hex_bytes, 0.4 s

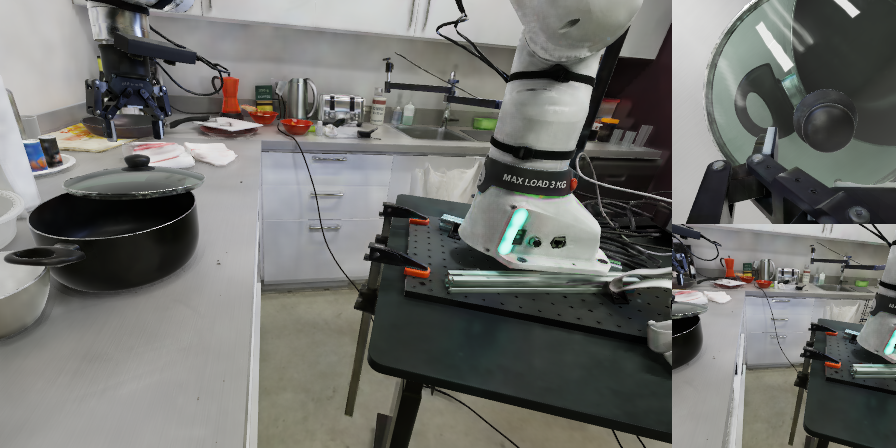R -372 171 650, 4 99 -14, -47 -10 -88, 88. Camera 359, 3 44 90, 100 -7 0

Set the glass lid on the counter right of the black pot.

7FE8038D2800800800000
